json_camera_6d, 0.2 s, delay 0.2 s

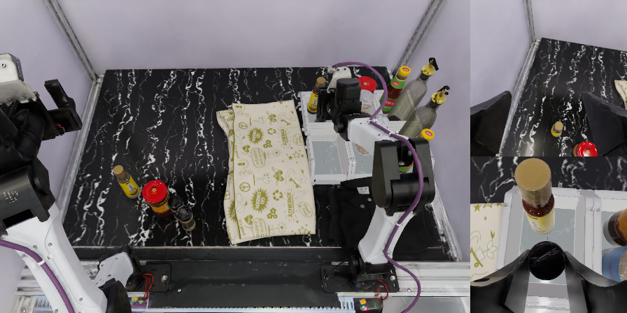R 290 -163 1075, -6 -47 88, 100 -8 2, 40. L -361 -97 637, -20 -72 66, 98 -20 8, 86. Camera 953, -2 -51 -86
{"right": {"position": [0.290, -0.163, 1.075], "rotation": [-0.065, -0.878, -0.474, 0.996, -0.084, 0.019], "gripper": 0.040}, "left": {"position": [-0.361, -0.097, 0.637], "rotation": [-0.070, -0.666, -0.742, 0.977, -0.196, 0.084], "gripper": 0.086}}

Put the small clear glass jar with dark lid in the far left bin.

{"right": {"position": [0.290, -0.160, 1.081], "rotation": [-0.069, -0.877, -0.475, 0.996, -0.091, 0.024], "gripper": 0.000}, "left": {"position": [-0.361, -0.098, 0.637], "rotation": [-0.069, -0.667, -0.742, 0.977, -0.195, 0.084], "gripper": 0.086}}
